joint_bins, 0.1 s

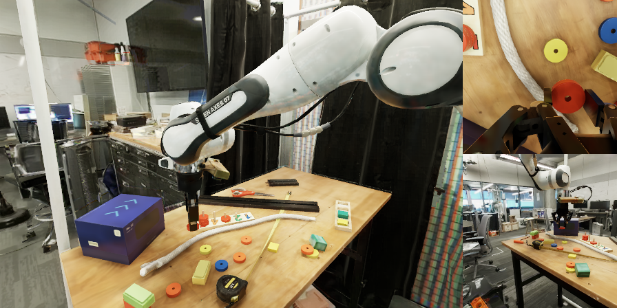R joints 17 24 -5 -97 3 121 -52, 646 151 105, 0 1 -100, -89 46 1, 35. Camera 125 469 470, 71 -66 -25, -68 -73 -3

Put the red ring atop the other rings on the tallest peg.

125 132 127 135 129 125 124 64
